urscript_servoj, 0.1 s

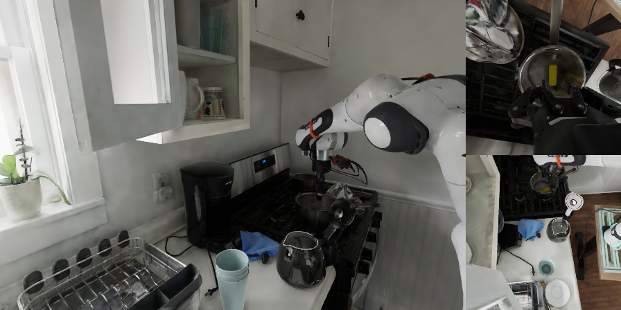R joints 31 23 -67 -108 25 116 -74, 524 -289 159, -1 2 -100, -49 87 2, 50. Camera 86 616 566, 72 -65 -22, -67 -74 -2
servoj([0.5353, 0.4071, -1.1650, -1.8898, 0.4337, 2.0170, -1.2914])
rq_move(109)

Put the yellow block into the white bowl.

servoj([0.5211, 0.4228, -1.1550, -1.8724, 0.4626, 1.9730, -1.3003])
rq_move(111)
